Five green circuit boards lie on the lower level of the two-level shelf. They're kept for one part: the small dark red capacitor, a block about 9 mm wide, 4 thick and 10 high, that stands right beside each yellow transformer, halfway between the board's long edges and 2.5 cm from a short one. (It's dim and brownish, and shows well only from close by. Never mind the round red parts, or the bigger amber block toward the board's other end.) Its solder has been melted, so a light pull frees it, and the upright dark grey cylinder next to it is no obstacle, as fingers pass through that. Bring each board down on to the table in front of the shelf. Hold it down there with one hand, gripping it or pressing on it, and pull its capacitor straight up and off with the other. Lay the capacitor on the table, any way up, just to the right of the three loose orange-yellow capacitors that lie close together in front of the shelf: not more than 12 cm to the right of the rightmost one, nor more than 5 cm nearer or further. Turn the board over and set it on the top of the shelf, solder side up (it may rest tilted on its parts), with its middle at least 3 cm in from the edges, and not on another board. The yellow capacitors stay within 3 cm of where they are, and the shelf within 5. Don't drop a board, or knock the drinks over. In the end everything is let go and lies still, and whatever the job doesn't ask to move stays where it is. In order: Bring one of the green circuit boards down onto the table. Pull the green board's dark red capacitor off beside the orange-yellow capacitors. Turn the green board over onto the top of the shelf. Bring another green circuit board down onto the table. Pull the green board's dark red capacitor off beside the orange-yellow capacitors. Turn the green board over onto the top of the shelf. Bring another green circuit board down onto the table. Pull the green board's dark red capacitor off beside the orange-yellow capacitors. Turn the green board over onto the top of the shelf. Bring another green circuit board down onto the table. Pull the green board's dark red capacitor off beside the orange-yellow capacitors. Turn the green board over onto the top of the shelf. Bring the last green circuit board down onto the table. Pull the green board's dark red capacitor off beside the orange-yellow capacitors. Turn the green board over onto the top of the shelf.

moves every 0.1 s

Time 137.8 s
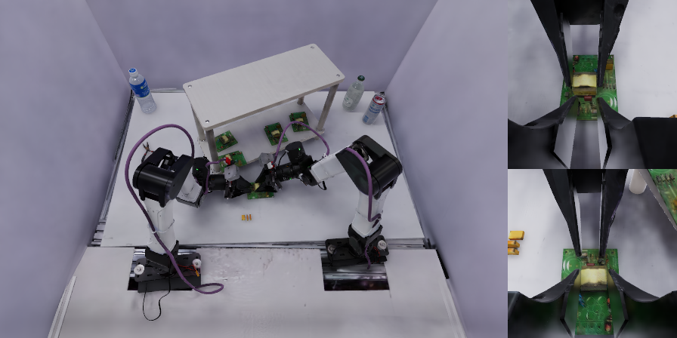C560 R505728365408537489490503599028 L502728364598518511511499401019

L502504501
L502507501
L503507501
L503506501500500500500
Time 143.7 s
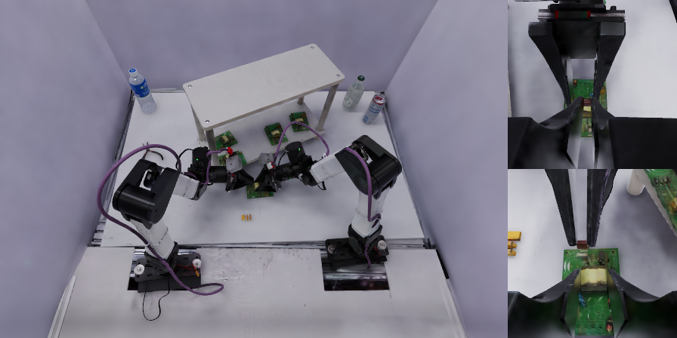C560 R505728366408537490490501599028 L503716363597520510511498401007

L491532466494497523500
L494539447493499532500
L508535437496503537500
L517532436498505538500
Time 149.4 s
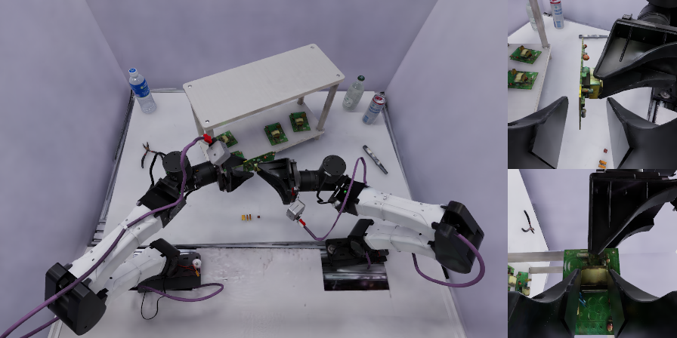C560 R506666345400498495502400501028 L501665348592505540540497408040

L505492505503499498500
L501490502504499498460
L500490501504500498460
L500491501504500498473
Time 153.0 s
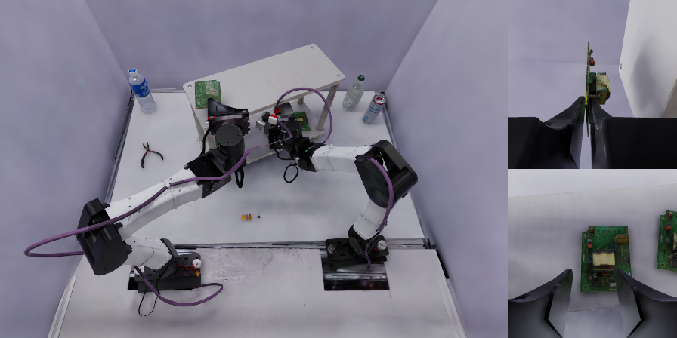C560 R524707411469540586594499534046 L476638382487498599504600503004

R502497511 L498519504495499507497
R503497506 L498520504495499507497
R503498505 L498519504495499507497
R503498505 L498518503495499507497
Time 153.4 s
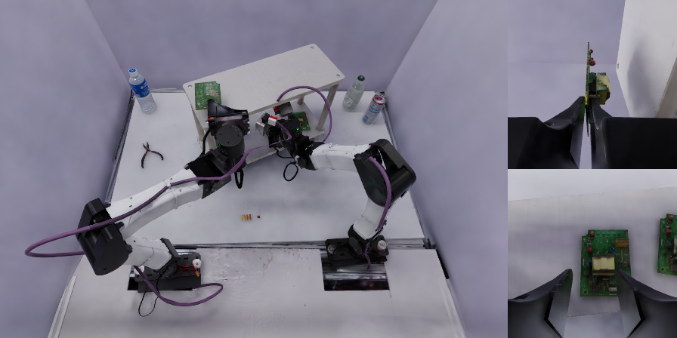C560 R523707412469540586594500534046 L476640383487499599502600501004

R503498505 L499513502496499505497
R503498505 L499508501498500504497
R503500503 L499503500
R502501501
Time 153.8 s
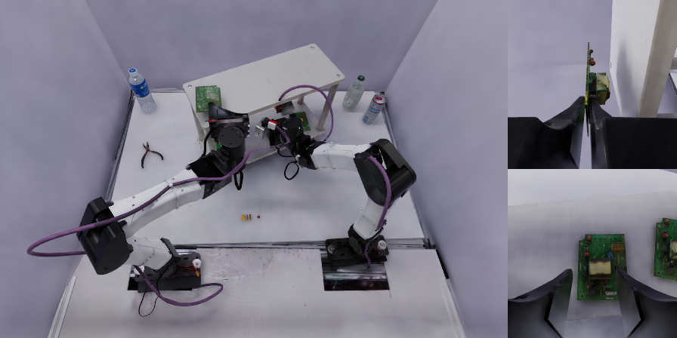C560 R524706413469538587594500534046 L476643384486501599497600498004

L499498499
R500503499 L500497499
R501503499 L500497499
R501503499 L500497499
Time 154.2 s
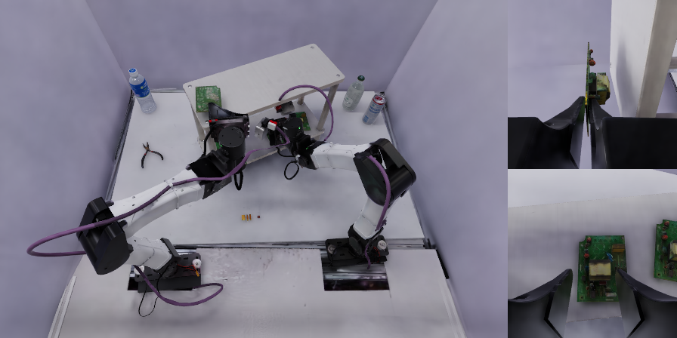C560 R524706413468537587594500534046 L476643384487501599497600498004

R501502498 L499497499
R501502498 L499497499
R501502499 L499497499
R501502499 L500498499
R501502499 L500498499
R500503501500499500500
R499504504501499501500 L500499499501499498497
R499512509 L500503499
R500519514 L501507500
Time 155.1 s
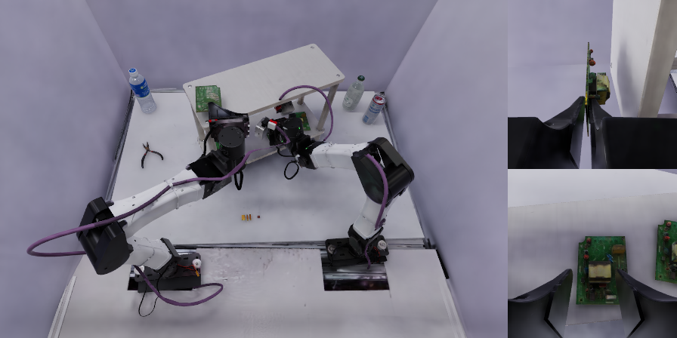C560 R524708415468537587594500534046 L476643384487501599498600499004

R501520513500500500500 L502510500
R502517510500500499500 L502512500499500500497
R500504507 L502510500
R498497505 L502507500
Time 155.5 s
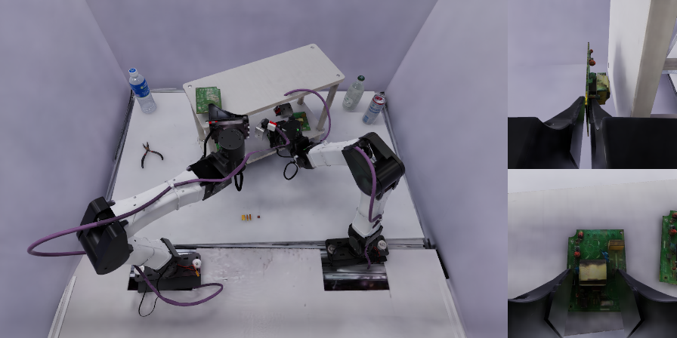C560 R525715417469540586594499534046 L476644384487501599498600499004

R498494504503499502500 L502506500
R498495503 L502506500
R498496503 L502506500
R499497502 L502505500
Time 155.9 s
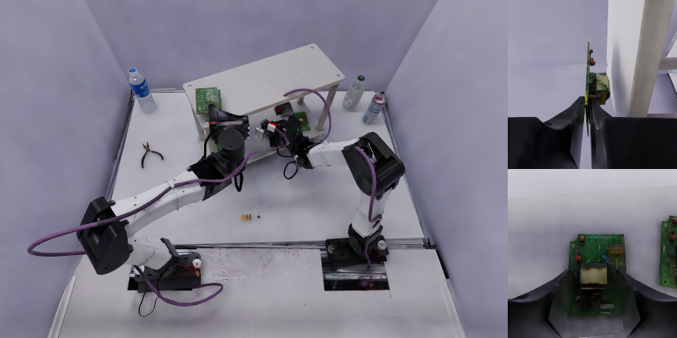C560 R525713417468538587594500535046 L476645384487501599497600499004

L501503500
L501502501
L500502501
hold
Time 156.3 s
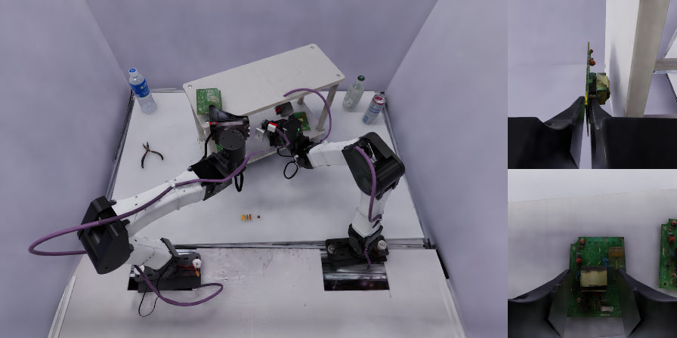C560 R524713418468537587594500535046 L476646384487501599498600498004

hold
hold
hold
R501501500499500499467 L500499499500500500527
R500501500499500499467 L500500499500500500527
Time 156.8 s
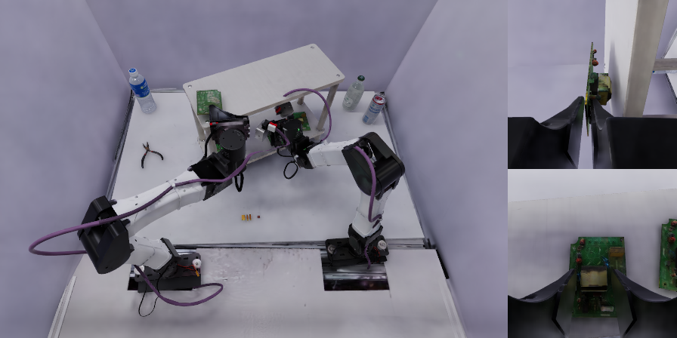C560 R524713418468537587594500535032 L476646384486501599498600498017

R501501500499500499475 L500500500500500500524
R500501499499500500485
R500501499499500500485
R500501499499500499485
hold
L499500499
L499501499500499501500
R501502499 L497501492499498501500
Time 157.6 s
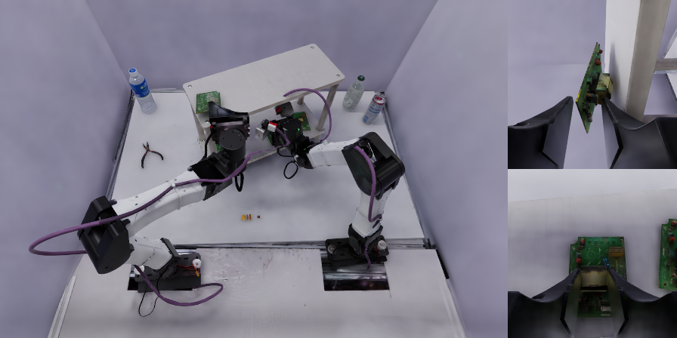C560 R524713418468537587594500535028 L476646384486501599498600499030

R501502499 L495500485499496502500
R501500498498500499490 L497499468499496502500
R502498497497500498490 L496496453499495502500
R502491497 L498494447499497502500
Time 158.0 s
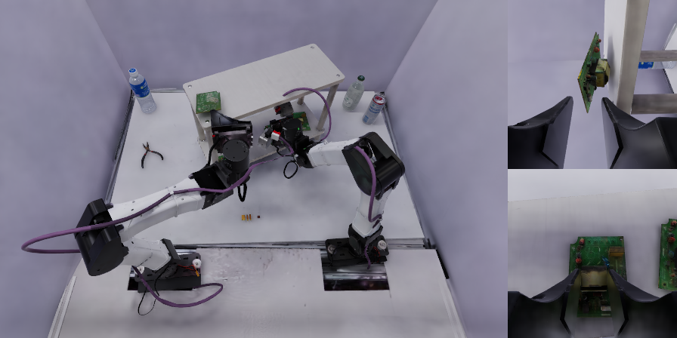C560 R524713418468538587594500535028 L478645374486501599499600499030

R503484497498501499490 L498492448500497501500
R502479489500501500490 L498496465499498502500
R501474482 L498500479499498504500
R496474465503496503490 L497503492498498505500
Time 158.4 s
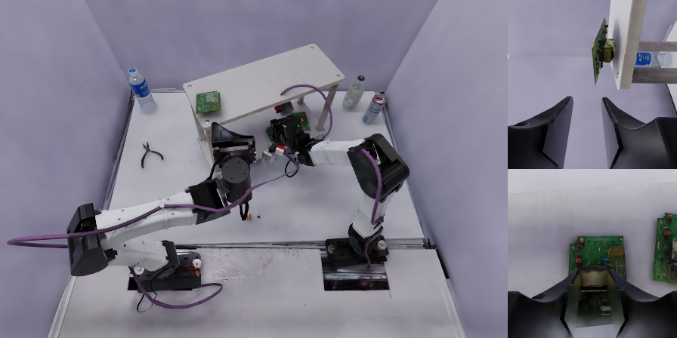C560 R526711415469543585594498535028 L480643363487500599502600500030

R491476450505492504490 L497503497498499505500
R486482432505480504490 L498504499498500504500
R483484425504470505490 L499507499497501504500
R482485421505460506490 L502519500493505501500
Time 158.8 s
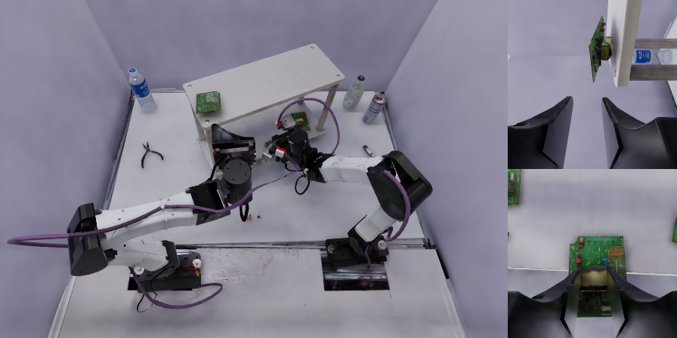C560 R525710395455544578586499551028 L480644363487501599500600499030

R478484419506454507490 L506530500488509497500
R471491416507446508490 L513551497476517487505
R467497414508440508490 L520566494466524477505
R462507425507437508490 L528571492460531468507
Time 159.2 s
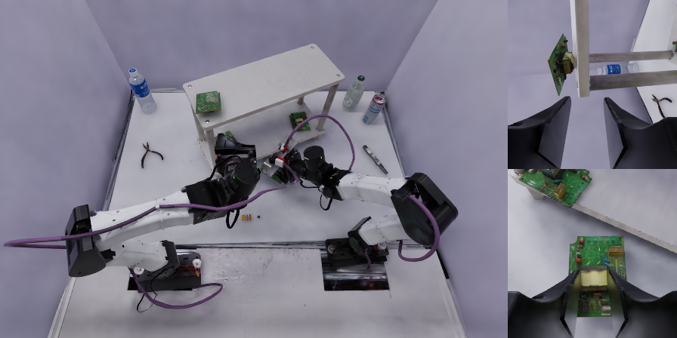C560 R521712372424543549555502584028 L484657363504520598510598480035

R459511436508436508490 L531573489456534464500
R453512461507441509490 L532571487456537463507
R452514481506447509490 L536573484457540464505
R456504501508462511490 L536573482458542465508
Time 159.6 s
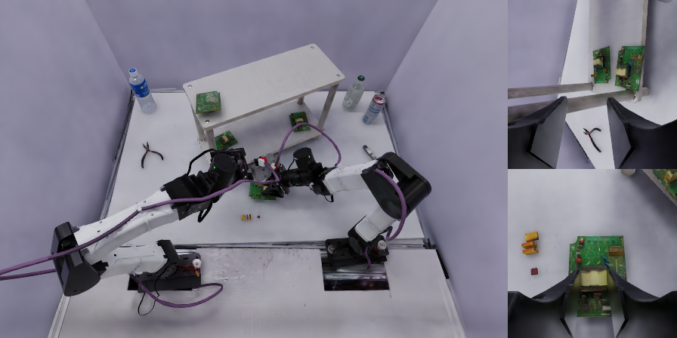C560 R510724361410544502506508600028 L487678363539548579529575440042

R464499509510474511490 L538565482461543463505
R480502504508485509490 L537557484464542461507
R488505502506492508490 L535554486466542460505
R492504501504495507490 L529560490465538462508
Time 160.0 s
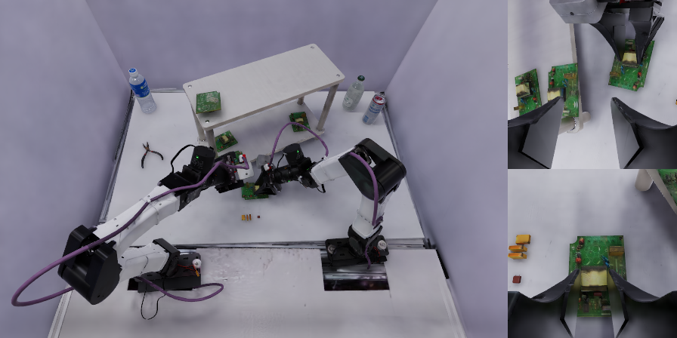C560 R504728363409541491493505600028 L490701362570555545527538411050

R494502499503496506490 L523562491465535464505
R496501498502497504490 L515551493472526472500
R498500497501497503490 L510534493480517480500
R499500497501498502490 L509507494493512486500
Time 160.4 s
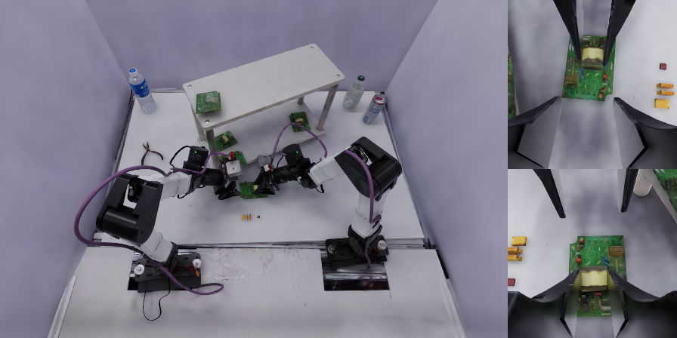C560 R503728363408539491491503600028 L492723362586549515517499401054

R499500497501498502490 L508493496499508490500
R499500497501498502490 L506488498502506492500
R499500497500498502490 L504489498502505494500
R499500497 L503491498501505495500
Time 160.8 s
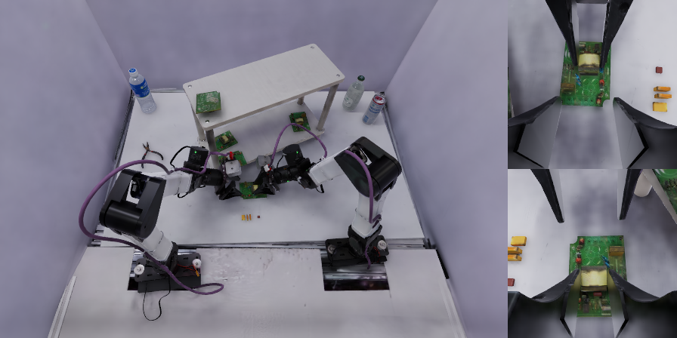C560 R503728364408538491491502600028 L493723362588545512514499401054

R499500497 L502492497500504496500
R500499497 L502493498500504496500
R500499497 L502494499500503497500
R501499497 L501496500
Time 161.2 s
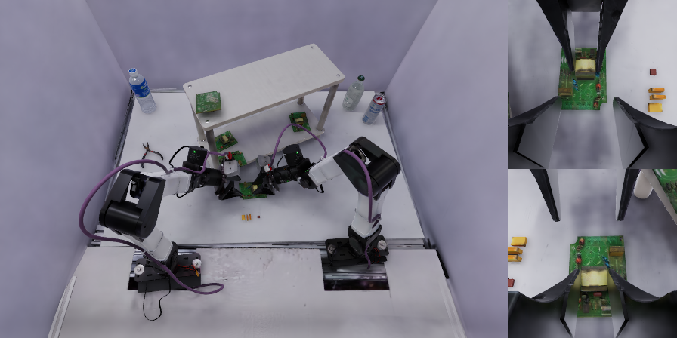C560 R503729363408538490490502599028 L493721361590542509511498401054

R501499497 L501497501
R501500498 L500499502
R500500498
hold
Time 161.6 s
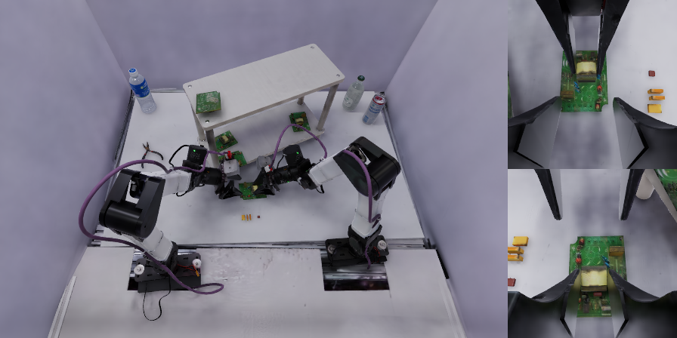C560 R503728363408537490489502599028 L493720361591541509510499401054

hold
hold
R501499497 L500501501500498501500
R502497494499498499490 L500500502501496501500
R502494490499496500490 L501499498501494501500
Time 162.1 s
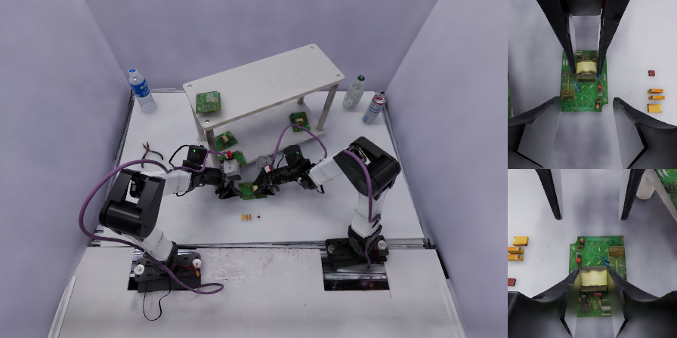C560 R503728363408537489489502599028 L493720361591541509511499401054

R502491485500494500490 L501499494501492501500
R502493484500494500490 L501500487500491501500
R501496486502494501490 L502501482500491501500
R499498491502496501490 L502502484500493501500
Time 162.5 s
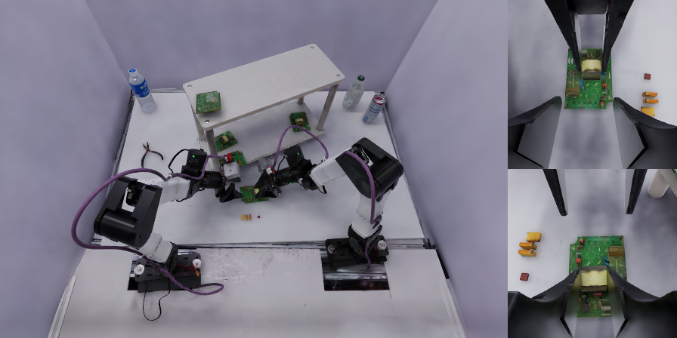C560 R504728360408537485486503599028 L494720358590541514516499401054

R498500493502497501490 L501504487500495501500
R498500493 L499504493500496501500
R498500494 L499504495500496501500
R498500494 L499504496500497501500
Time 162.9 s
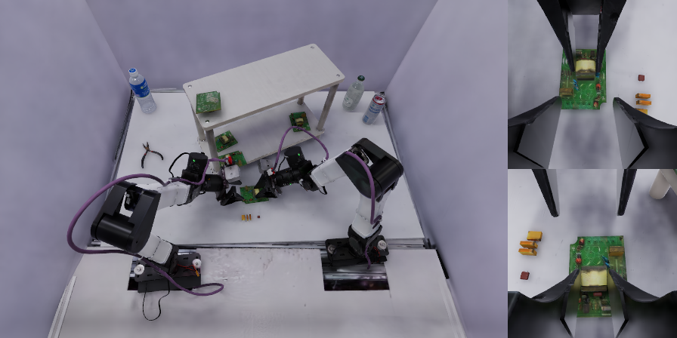C560 R505728359408537485485502599028 L494720356590541515517499401054

R498500494 L499503496500497501500
R498500494 L499503496
R498500495 L499503496
R498500495 L499503497
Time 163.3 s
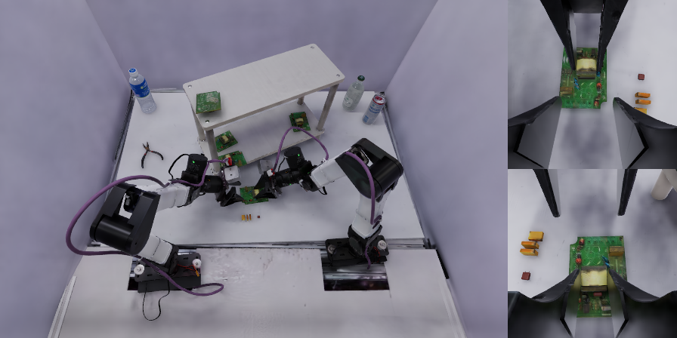C560 R504728359408537485484502599028 L494720356589542516518499402054

R499500497 L499501498
R500500499 L500501500
hold
hold
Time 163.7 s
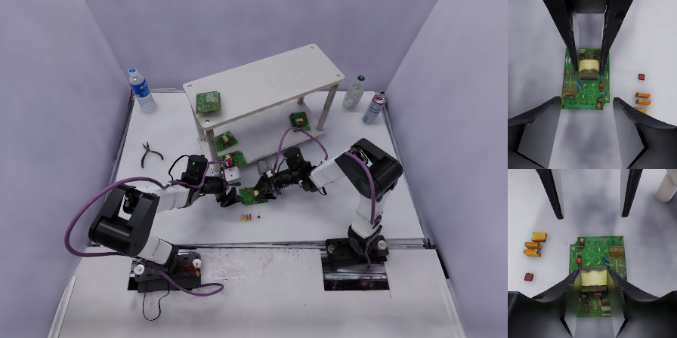C560 R504728358408537484483502599028 L494721356589542518520499402054

hold
hold
hold
R500499501500500499517
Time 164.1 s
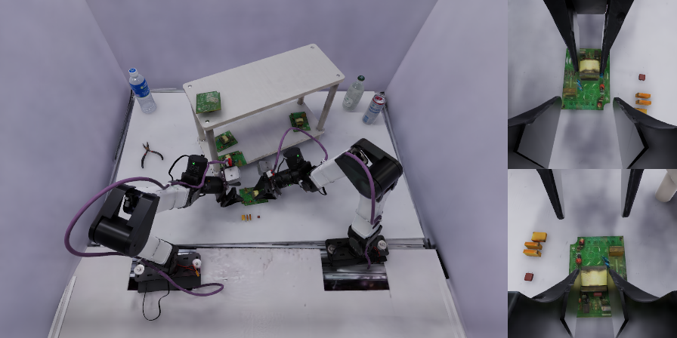C560 R504729358408537484483502599028 L494720356589542518520499402054

R500499501500500499517
R499498501500500500516
R498495503
R498493504503500504500
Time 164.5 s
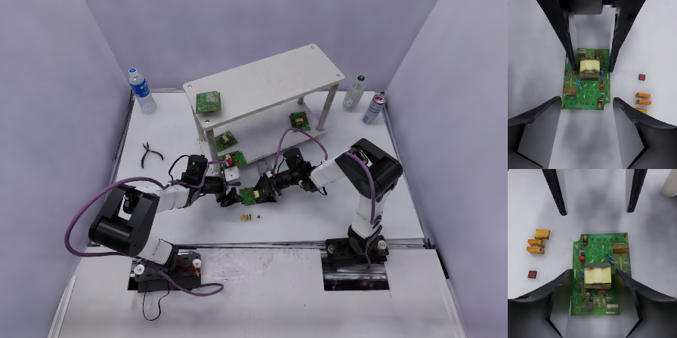C560 R505729357409538482483504598044 L494720356589542518520499402054

R499492505503499506500
R501491506503499508500
R503492506502499509500
R506494508502500509500
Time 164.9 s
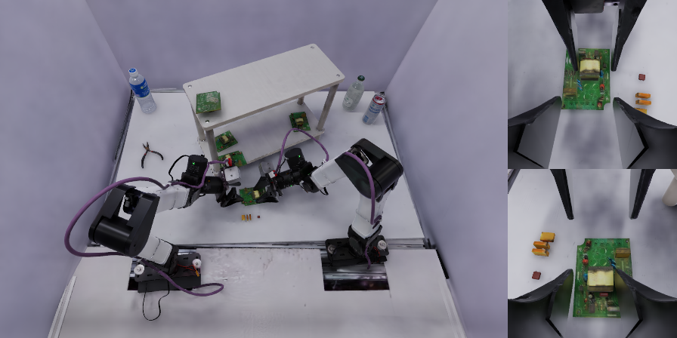C560 R505727356408533480480502598044 L494720356589542518520499402054

R507496509501501509500
R508498509500501508500
R508500508499501507500
R508499508499501507500
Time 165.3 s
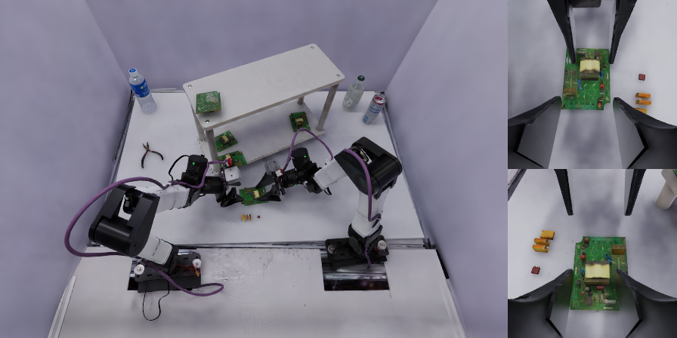C560 R507727357406526480479501598044 L494720356589542518520499402054

R508499507499501507500
R508501506499501507500 L500500501500500500500
R509502507499501507500 L501499503501499499500
R508503507499501505500 L509500507
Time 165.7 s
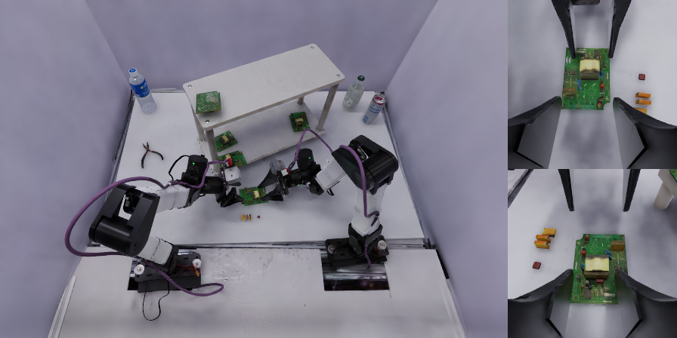C560 R509727358405521479479501598044 L494721356589542518520499402054

R507503507499502504500 L518500511503498498500
R505502506499502502500 L529504512503498498500
R504504505499503501500 L536505516504498498500
R504504505499503500474 L532506517504497498500
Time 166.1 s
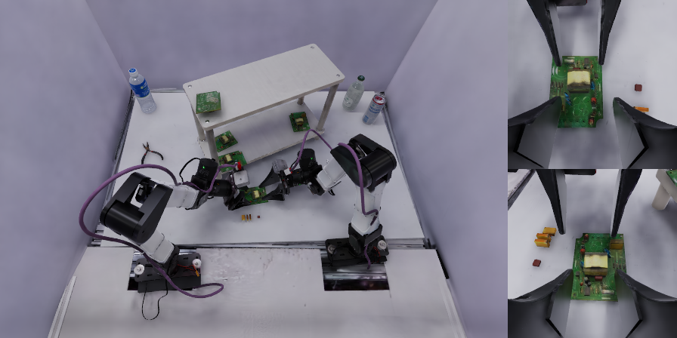C560 R510727358404518478478501598041 L502727354589544513516497401054

R504505505499503500474 L527505519504497498500
R504505505499503500481 L519499520505497498500
R503505505499503500500 L515495520505497498500
R503505505499503499500 L511490518505497497500
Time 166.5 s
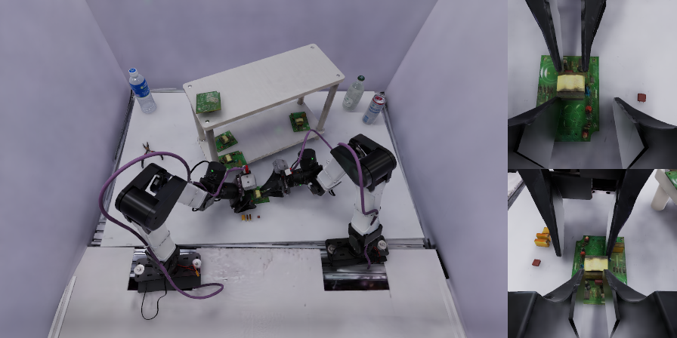C560 R510726359404518479478500598018 L505731354588545513517495401054

R503505505498503499500 L510489517505497497500
R503505504498503499500 L509489516505498498500
R502505503498502499500 L508489516505498498500
R501505502499502498500 L508489515505498498500
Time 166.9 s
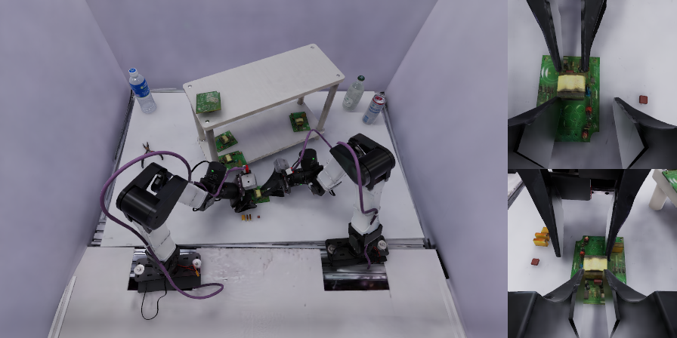C560 R510727359404517479479500598018 L505731354588545513517495402054

R501505502499502498500 L508489515505498498500
R501505502499502498500 L508489515504498498500
R501504500 L507489513505499498500
R500504499 L506490510505500498500
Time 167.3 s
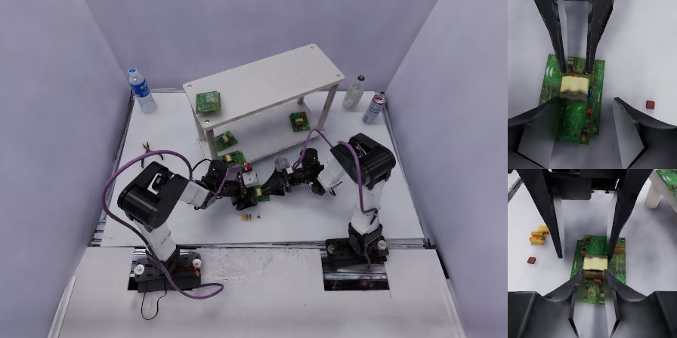C560 R511727361403517481481500598018 L506731357588545516520496402054

R499504497 L505491506504501497500
R499504497 L503493503503501497500
R499503496 L498500498
R499503496 L494506493497501501500
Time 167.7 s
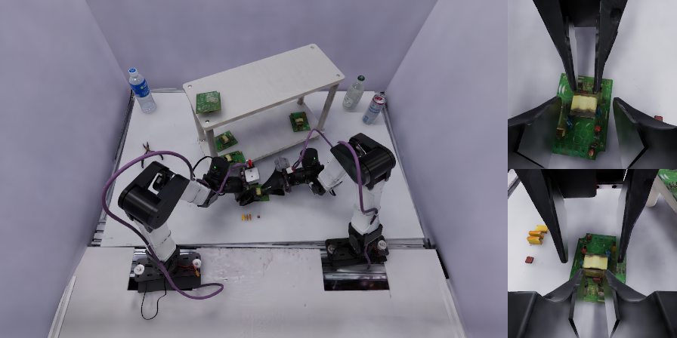C560 R511727361403517482481500598018 L509727360590540518519502402054

R500503496 L493508492496501502500
R499502496 L493508492496501502500
R499502496 L493508492496500502500
R499502497 L494508492496500502500
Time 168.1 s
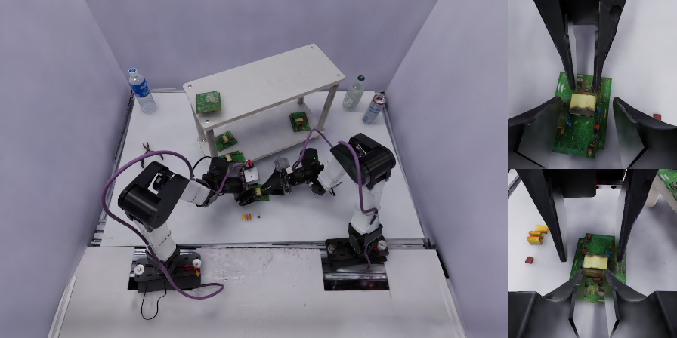C560 R511727361403517482481500598018 L509728359590541517518501402054

R500502497 L496506493497500502500
R500502497 L498503496
R500502497
R500502497
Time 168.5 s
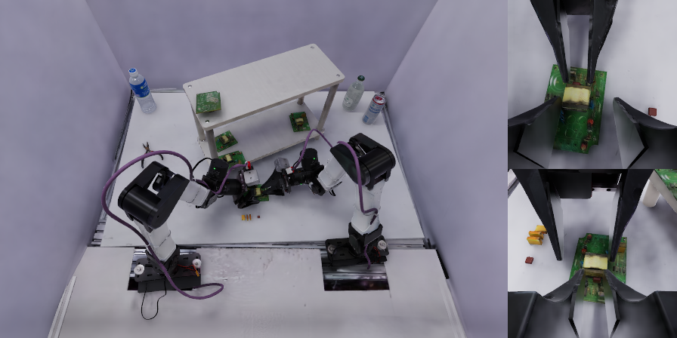C560 R511727361403517482481500598018 L508729357589543516518498402054

R500502497
R500502498
R500502498
R501502498
R501502498
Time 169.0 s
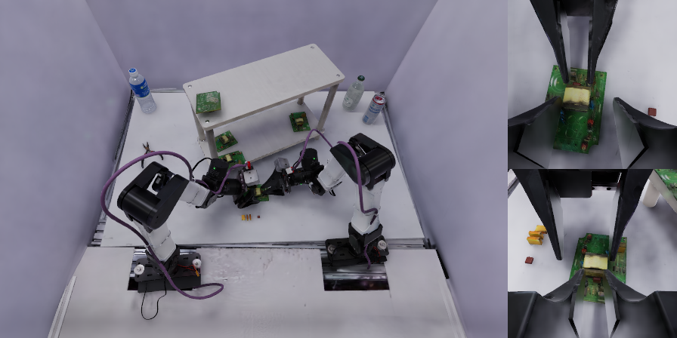C560 R511727361403517482481499598018 L508729358589543516518499402054

R500502498
R500502498
R501502497 L501500501
R502502497 L502500501
R505503496 L504500502
R507503496 L507499502
R507503496 L507499502500500500460
R508503496497501499500 L508499503500500500460
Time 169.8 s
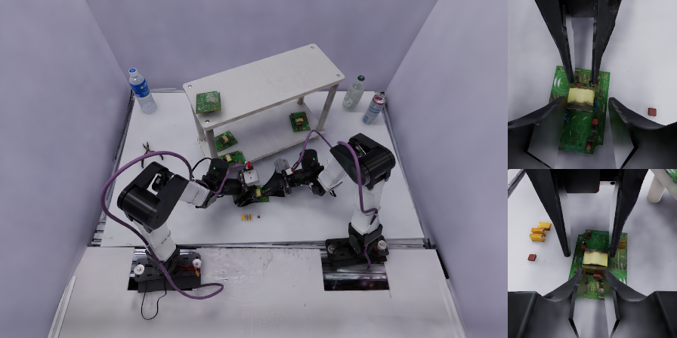C560 R512729359404519481481503598018 L508729358589543516518499402036

R506500499 L507499503500500500469
R502492505503501503500 L507499504500500500485
R502492505503501503500 L507499504500500500485
R502492505503501503500 L507499503500500500485
R502492505503501503500 L507499504
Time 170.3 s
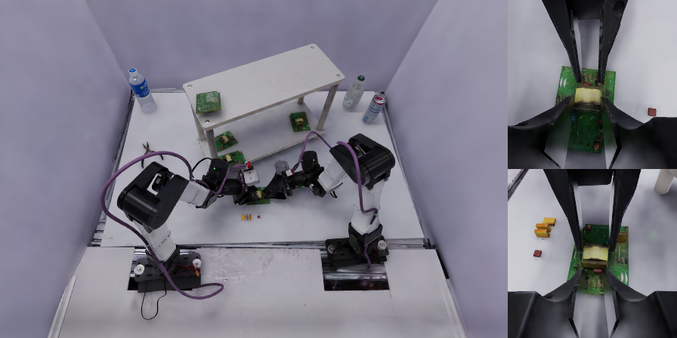C560 R513730358404520481481505598018 L508729358589543516518499402028

R502492505503501503500 L507499504
R502492505503500503500 L506499504
R500492505503500503500 L505499504
R500492506503500503500 L503499504
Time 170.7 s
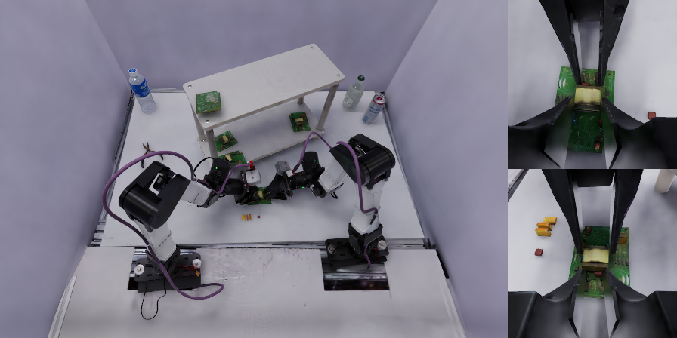C560 R513730358404520481482505598018 L509729358589543515517499402028

R499492505503499503500 L501499504
R498492504504499503500 L500499503
R498492503504499503500 L500499502
R497492503504499503500
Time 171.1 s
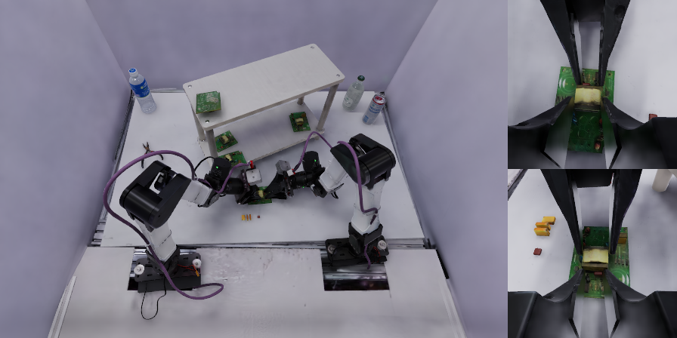C560 R513730358404520482482505598018 L510729358589543515518498402028

R497493503504499502500
R498493502503499502500
R498494502503499502500
R498494502502499502500
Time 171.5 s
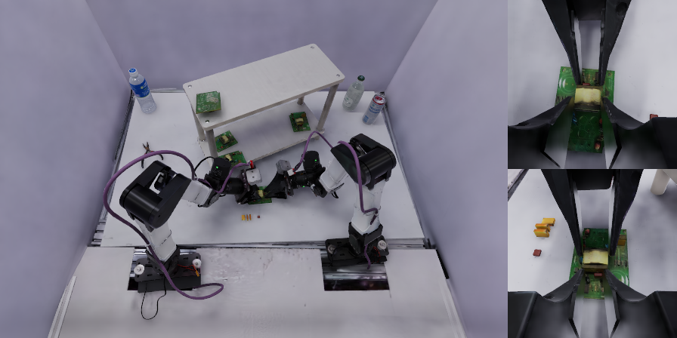C560 R513729359404519482482504598018 L510729358589543516518498402028

R498496501
R498497501
R498497501
R498497501
R498497501
R498497501
R498497501
R499498501
R499498502
R499498502
R499498501
R499498501
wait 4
